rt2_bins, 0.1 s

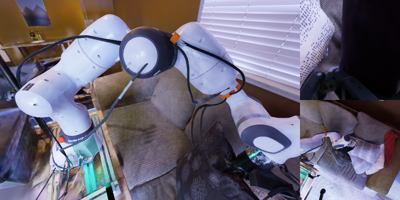R 488 -410 301, -26 19 -95, -78 54 32, 71. Camera 91 -479 878, 39 72 -58, 88 -47 0

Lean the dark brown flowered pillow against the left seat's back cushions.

0 123 133 134 127 127 128 164
